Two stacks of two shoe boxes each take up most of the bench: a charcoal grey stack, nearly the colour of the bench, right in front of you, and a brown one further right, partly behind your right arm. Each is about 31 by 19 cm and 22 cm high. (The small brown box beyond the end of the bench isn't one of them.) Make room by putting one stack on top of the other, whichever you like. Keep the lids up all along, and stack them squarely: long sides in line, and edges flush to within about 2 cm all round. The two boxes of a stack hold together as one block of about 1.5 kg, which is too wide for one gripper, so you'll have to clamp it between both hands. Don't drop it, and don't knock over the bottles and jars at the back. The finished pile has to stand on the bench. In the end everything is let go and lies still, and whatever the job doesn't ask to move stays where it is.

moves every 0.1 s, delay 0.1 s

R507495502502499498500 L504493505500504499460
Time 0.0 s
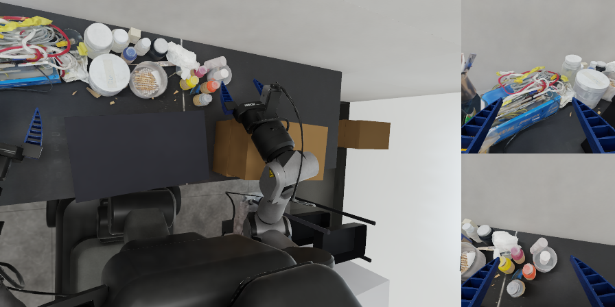C620 R604673286486560579599500517102e627664178 L472674264527528592596500472102e480660141

R514491503504498497500 L508486509500507498460
R528482504507496494500e535486491 L517474514499512496460e455493513
R536476505509495492500e544480487 L526466516499517495460e447491521
R547470503511495489500 L540461514499521496460
R550466499511494488500 L548459512497521495460
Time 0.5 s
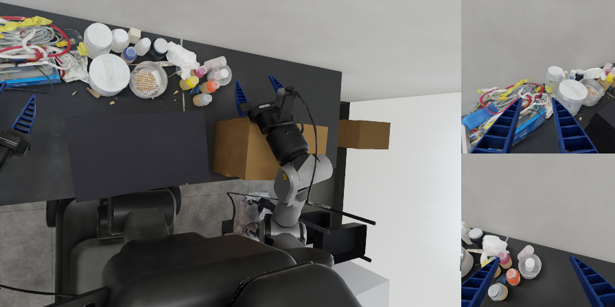C620 R614665288485552584597490524102e639659173 L482663269547527584588493453035e465658149

R555466493510495486500 L556461508497521496473
R555467489510495485500 L560465505497521497489
R556475482509494483500 L563471502497519497500
R558483477507494481500 L564473501497518498500
R560489472504495481500 L565477498496518500500
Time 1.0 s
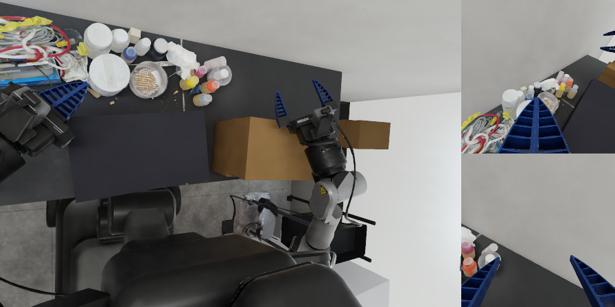C620 R638649282485540590586460532102e654644158 L510646272574528561566482427000e451655171

R559491471502494481500 L564478497496517502500
R559492471499494481500 L565481494496516505500
R559492471497494482500 L566483491496516507500
R558492470495492483500 L566489487497515508500
R559493471494491484500 L565495486498513509500
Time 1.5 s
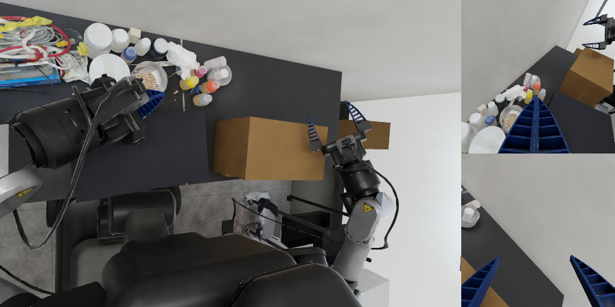C620 R664645266485545588562435544102e659627142 L543638268586538535546477414000e450649201

R558494471493490485500 L565506482499512509500
R556496471492489486500 L563513480501512509500
R552507470491487487500 L559523477502511509500e532494534
R547516469490486488500 L556529476503510509500e532496527
R530533470491487491500 L551536473505509510500
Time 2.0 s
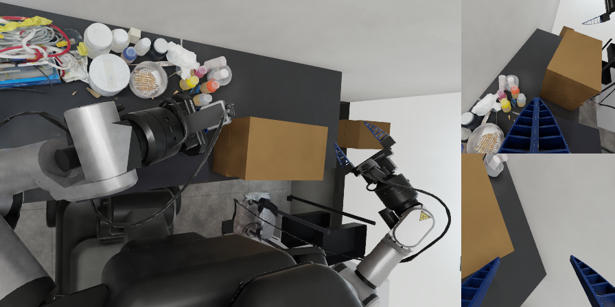C620 R690646249480563575530431566102e664618145 L573644258584551520532484406000e466645223

R516545474493488493500 L548539471505509509500
R505548477494491496500e500497498 L539536472504508508500
R501542481495493498500e500494496 L531533475504507508500
R501534482495494498500 L522525481504505507500e518497508
R500524487497495499500 L516519485503504505500e512494508
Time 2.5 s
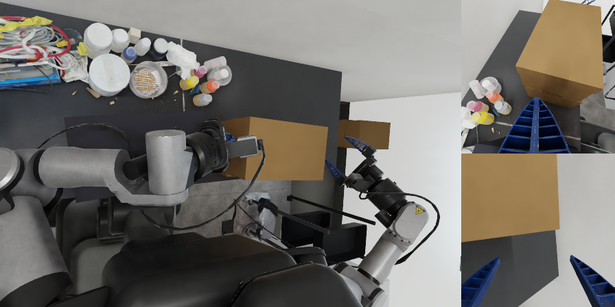C620 R696666237474573563509437577102e666616147 L593661245578561514521496402000e481648228

R499514493498497500500 L510511491502502503500
R500509495e502491499 L507508494501501502500
R500504498e502490498 L503504497
R501504496 L501502499e499496503
Le499496503
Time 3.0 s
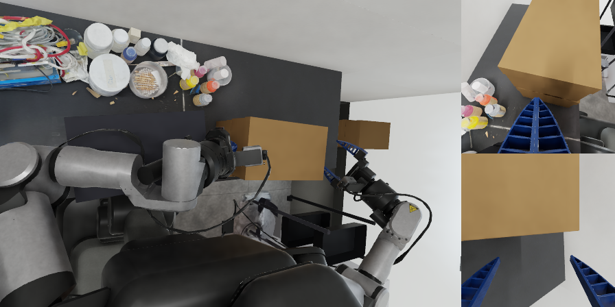C620 R696672234471575560506439579102e666615147 L597665241576564514518500402000e485647230

hold
hold
hold
R497504500 L504506500500503502500
R493508499 L508511499500507504500
R488514497500499501500 L514515498499510506500
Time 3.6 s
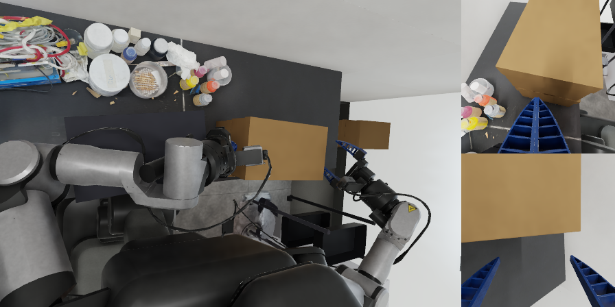C620 R695673234472575560506439579102e666615147 L598667241575566511515500401000e486645231

R486517497 L517518498499512507500
R486515498e496501492 L518516499499510506500
R486511499e497499492 L516513499499507505500e519486511
R489508497 L513508499500504503500e513489508
R492505499 L509505500
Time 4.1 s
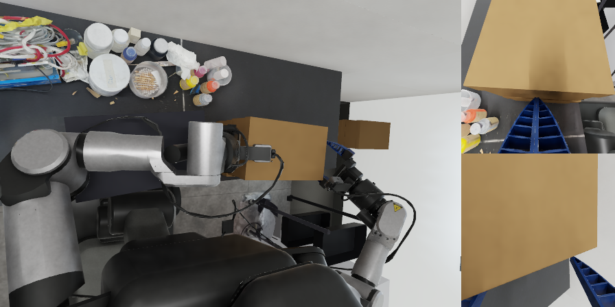C620 R689679234470574560506438579102e664617143 L605675240568573499499499400000e494640236

R496503500 L506502499
R498502499 L503501500
L502500501
Le499496503
Le499496503
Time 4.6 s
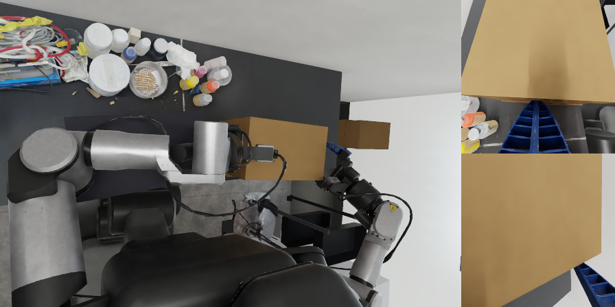C620 R687680234470574560505439579102e663617142 L607676240568573498498500400000e497639236

hold
hold
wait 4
R498500500 L502500500
R497500501 L503500500
R496500501 L504500499
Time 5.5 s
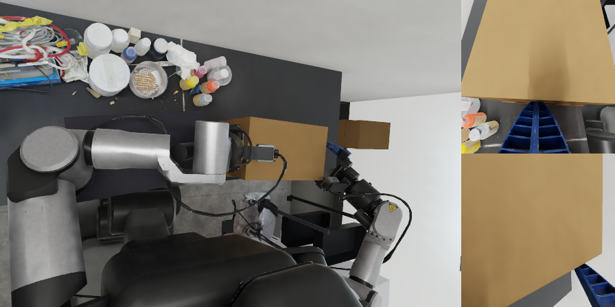C620 R687680234470574560506439579102e663617142 L608676240568573499498500400000e497638237

R495500500500499501500 L506499498
R494500499 L508497497500500498500
R492499499 L508496496
R489499500500498502500 L508495496500501497500
R488499500500498503500 L509494495500502497500e501494504
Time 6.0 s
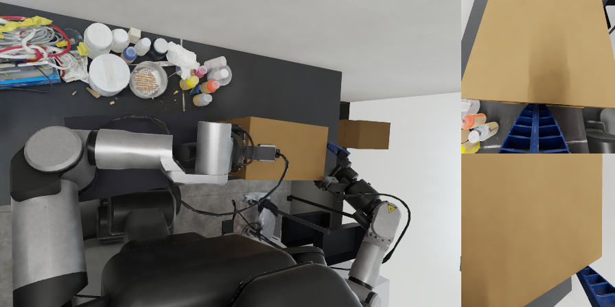C620 R686680234471574560506439579102e662617141 L609676240568574499499500400000e498638237

R486499500500497503500 L510493494500502496500e501492504
R485495500500497503500 L508488494500502495500
R484490501500497502500 L507484494500502494500
R484481503 L507474495500502491500
R485473506501498501500 L509464495500502488500
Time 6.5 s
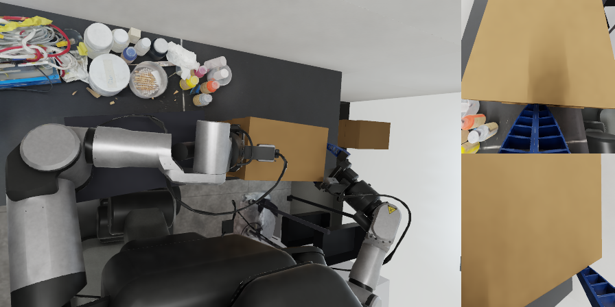C620 R685679233471575560507439579102e662616140 L608675240569572498498500400000e496636238

R483463506 L508454496500502485500
R481456505501498500500 L505448495500503483500
R479447504501497501500 L503439495500503480500
R478442504501496501500 L501434494500503478500
R478440504502496501500 L500432494500503477500
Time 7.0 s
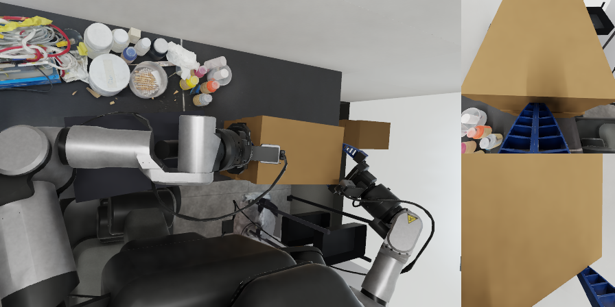C620 R683660234475576560508439579102e662608137 L607656240583556496496499400000e487637237

R477439504502496501500 L498433495500503478500
R474440504501495502500 L494435495500503479500
R472440505501495501500 L490436495500502480500e489511490
R464444505501495501500 L481441494500501481500e485514486
R457447505501494501500e498470500 L474444493499501481500
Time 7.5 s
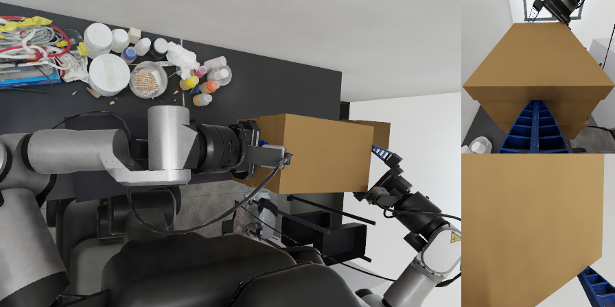C620 R678632234476576561507439579102e662597137 L602628240596527493492499400000e477640233

R453460505501494502500e495472497 L470459493500500484500
R454473504501494502500 L469471494500500487500
R454479502501494502500 L469479493500500489500
R452482503501494502500 L467483495500499489500
R450487502501494503500e496488497 L465488495500498490500
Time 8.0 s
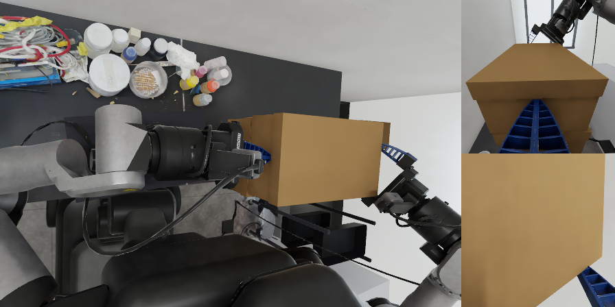C620 R662617236474575560505439579102e661589136 L586613239600505493493500400000e465645223

R450490502501493503500e496488497 L464491495499498491500
R465494500500495503500 L479493495499499494500
R465496500500494504500 L479497495500498495500
R456496501500492506500 L471497494501497493500
R450496502501491507500 L464498494500497492500e494519455
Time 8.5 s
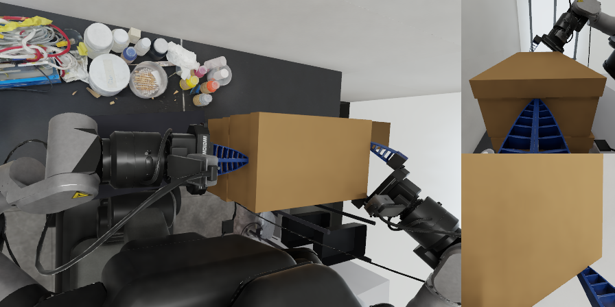C620 R647615237469575559502439579102e660586135 L571611238600493497497501400000e456651208

R464496501501493505500 L479499495499499495500e500513472
R465496500500493506500 L479497495500498495500
R456496501500491508500 L471497493501497493500
R450497501500490510500 L465498493500495492500
R465497499500493507500 L480498494500497495500
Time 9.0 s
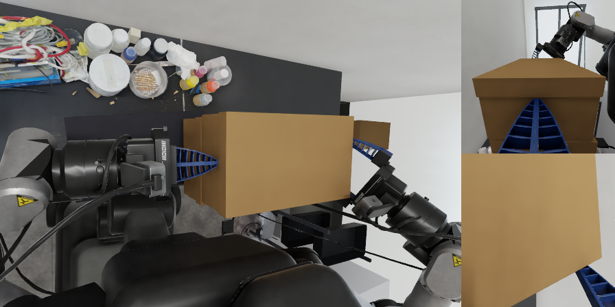C620 R632615239458571556500439579102e661586137 L555611238598483503504500400000e454657190

R465497498500492507500 L480498493500497496500
R457496499500490509500 L472497492501496495500
R450497499499489511500 L466498493501494494500
R465497498499493507500e508507512 L480498494501497496500
R465497497499493507500e508508513 L480499493500496497500
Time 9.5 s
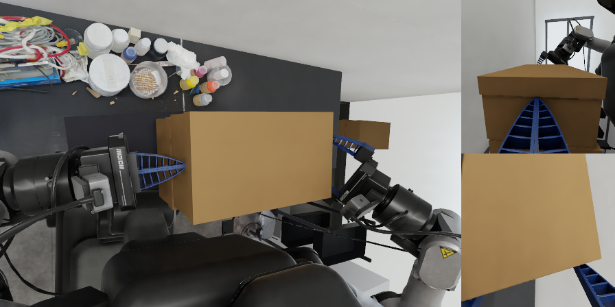C620 R617615240445567550498439579102e664586141 L541611237596475513513499401000e455659173

R458495498500490509500 L472499491501493497500
R452496498500489511500 L466499492501491496500
R467497497500492507500 L482499492501495497500
R467497496499493507500 L482499493501494498500
R458496497499491509500 L473498491501491497500
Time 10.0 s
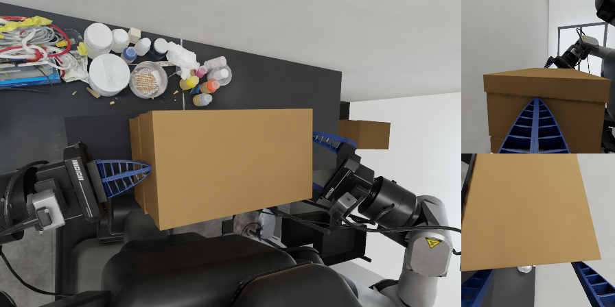C620 R603615241433560544496438579102e667587148 L527612237592470525526498403000e459658158

R454497496498490510500 L470498491501489497500
R456497496498490509500 L472499490501489498500
R457497496498491509500e507499527 L474499490502489498500
R462498496499492508500e506500525 L478498490502490499500
R468500495499493506500 L484501491501492499500
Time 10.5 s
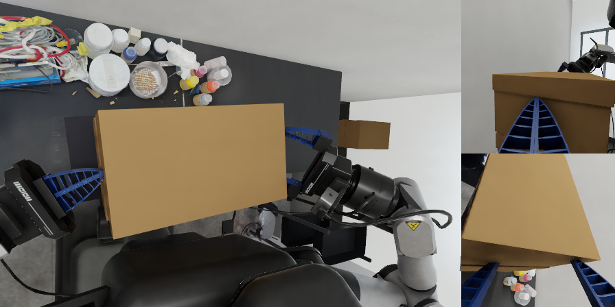C620 R586615243421551534494439579102e670585158 L510612236582465546547496412000e467656144

R473501495499494505500 L490502492501495500500
R477501495499495505500 L494502493501497500500
R480501494498496504500 L497501493502498500500
R485500494498496503500 L501500492e499490489
R488500494499497503500 L505501493502500501500e496489488
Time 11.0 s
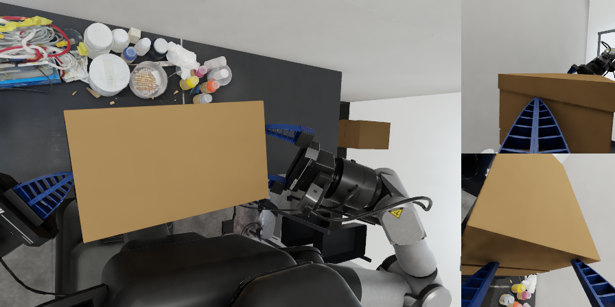C620 R577617243416547529493439579102e672584165 L501614235575464556558495419000e473655137

R491502495499497502500 L507504494
R491502495499497502500 L508503494501501500500
R491502495499498502500 L508502493
R492502495499498502500 L508502493501501500500e500493492
R492502494499497502500 L508502494e498491491
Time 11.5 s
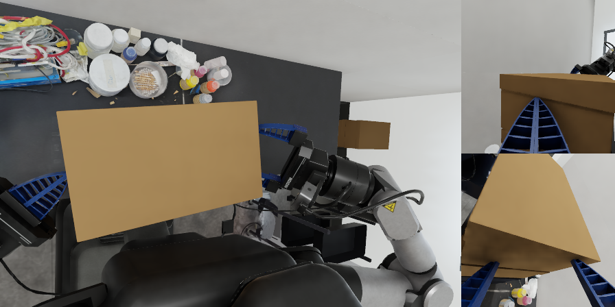C620 R576620243415545528493438578103e672583167 L499617235572463559562495422000e474652134

R492501495499498502500 L509501494501502500500
R493499495 L510498494502503500500
R493497494 L510496494502503500500
R494497494 L510496494502504501500
R494497495 L510496494502504501500
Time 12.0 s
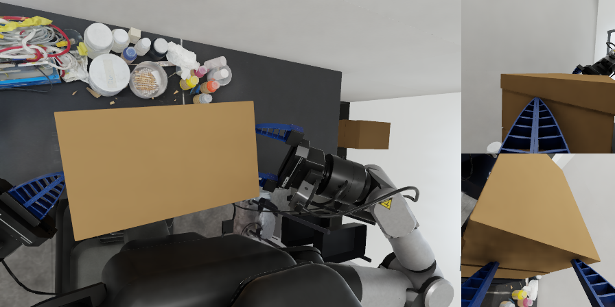C620 R575621243415545527493438578103e672583167 L499618235570463561564494423000e474650132

R494497495 L510496494502504501500
R494497495 L510496494502504501500
R494497495 L510496494502504501500
R494497495 L511496494502503501500
R494497495 L511495494502503501500
R494497495 L511495494502504501500
R494497495 L511495494502504501500
R494497495 L510495494502504501500
R494497495 L510496494502504500500
R494497495 L511496494502504500500
R495501494499499502500 L512498494502504501500
R496505493499499503500 L512500494502505502500
R496503493499499503500 L512500494502505502500
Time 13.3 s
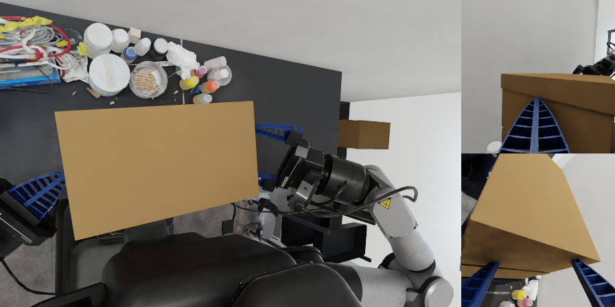C620 R575622243414544527493438578103e672584167 L499619235571464561564495423000e473650132

R495502493 L512499494502504502500e492494498
R495502493 L512499494502504501500e491493497
R495502492 L512500494501505501500
R494500493 L512499494501504501500
R494501493 L511499494502504501500
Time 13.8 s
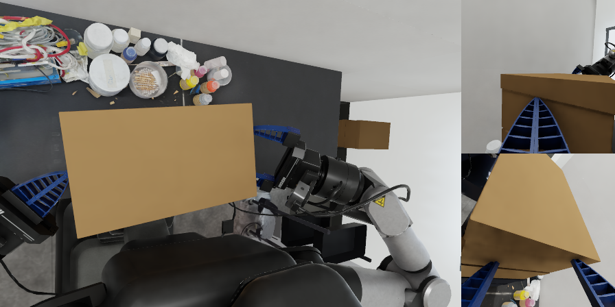C620 R576624243414543528495438578103e672585166 L500620235572465560563496422000e471648131

R494502494 L511501494502504501500
R494502493 L511500494502504501500
R495503493 L511501494501504501500e495496498
R496504493 L510502494501504501500e494495498
R496503493 L511502494501504501500
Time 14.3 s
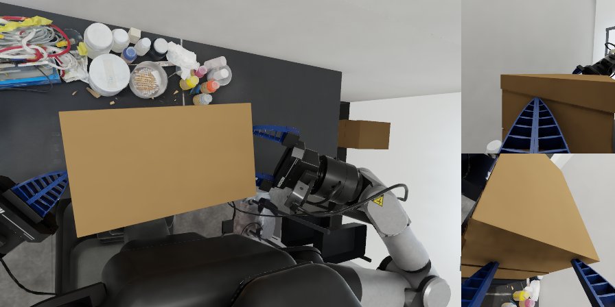C620 R576625243414542528495438578103e672585166 L500621235572464560563496422000e470648131

R496503493 L511501494501504501500
R496502493 L510501494501504501500
R495502493 L510501494501504502500
R495502493 L510501494501504502500
R495502493 L510501494501504502500
R495502493 L510501494501503502500
R495502493 L510501494501503502500
R496502493 L510501494501504502500
R496502493 L510501494501504502500
R495502493 L510501494501504502500
R495502493 L510501494501503502500
R499502494 L507501493501503502500
R503502494 L503501493501503502500
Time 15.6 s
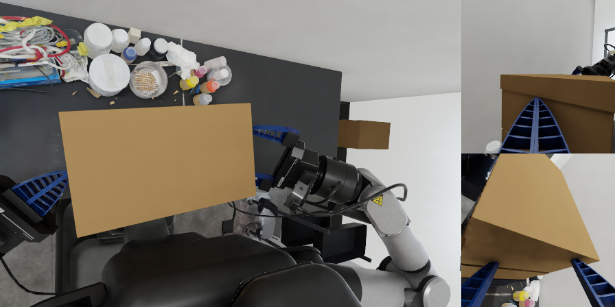C620 R576625243414542528495438578102e672585165 L500621235572463559563496422000e469648131

R512502496 L495501493500504502500
R519501499 L487500494
R526499505 L479499495
R529499505 L473500496
R524499505 L478500498
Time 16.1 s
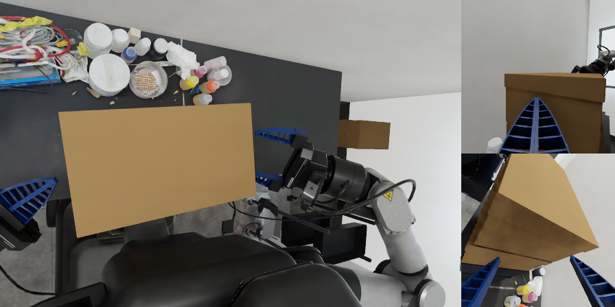C620 R584626241413542525493439579102e672587162 L493621232575464556559497420000e466646132

R517499504 L484500499
R508499502e500507497 L493499499
R503500501e501506498 L498499499
hold
hold
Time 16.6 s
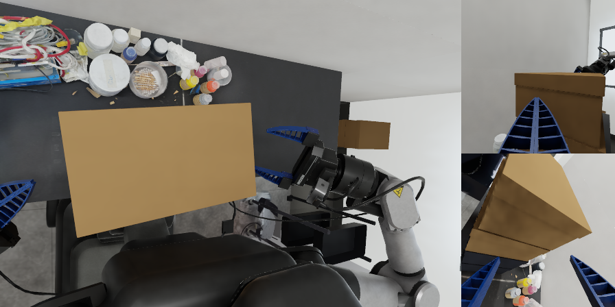C620 R590626242413542526494439579102e672590160 L488621232574465557560497420000e463646133

hold
R505499501 L498503497501500500540
R511499501 L495507495501500500540
R515499503 L491510494500499499540
R516500503 L491511493500499499540
R512500503 L492509494500500500540e495493496
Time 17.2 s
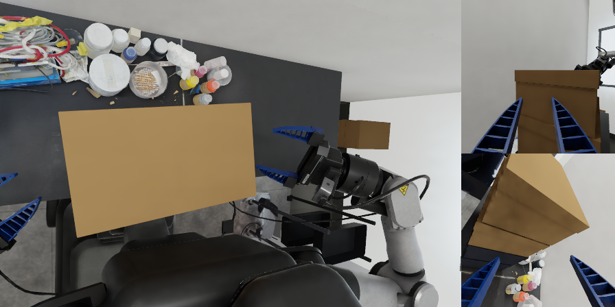C620 R595626243413542526493439579102e672590159 L486624230574464556560498420049e464646133

R509499502 L494506496500500500540e492491496
R504499501 L498504498499500500530
L500502500499500500516
L500501500500500500505
hold
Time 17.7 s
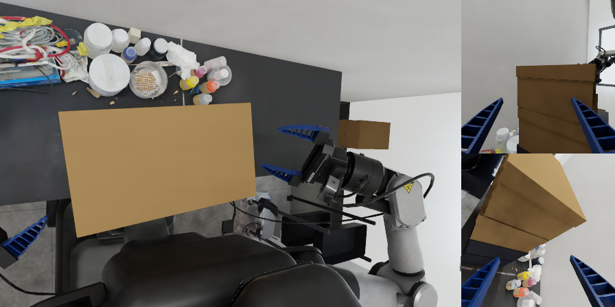C620 R598626243413542526494439579102e672591159 L484626229574464557560498420101e463644132

hold
hold
hold
hold
hold
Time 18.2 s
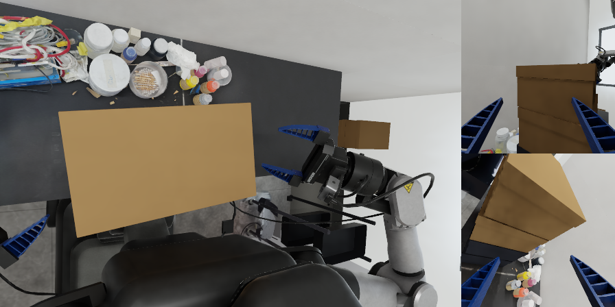C620 R598626243413542526494439579102e672591159 L484626229574464557560498420101e463644132

hold
hold
hold
hold
hold
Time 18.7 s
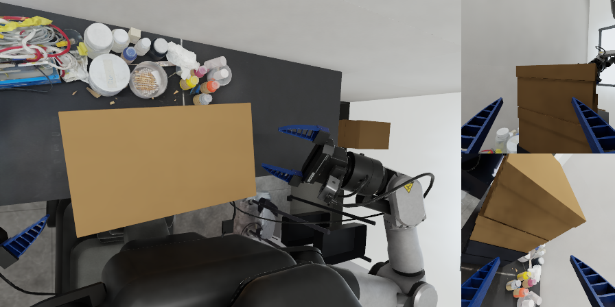C620 R598626243413542526494439579102e672591159 L484626229574464557560498420101e463644132

hold
hold
hold
hold
hold
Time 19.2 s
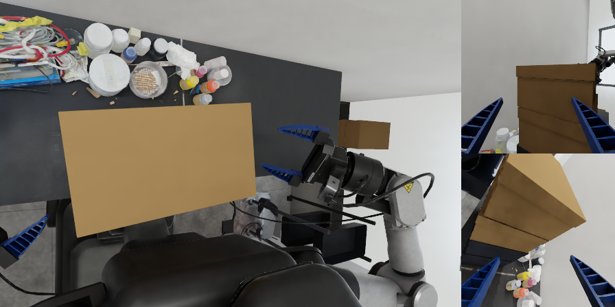C620 R598626243413542526494439579102e672591159 L484626229574464557560498420101e463644132

done
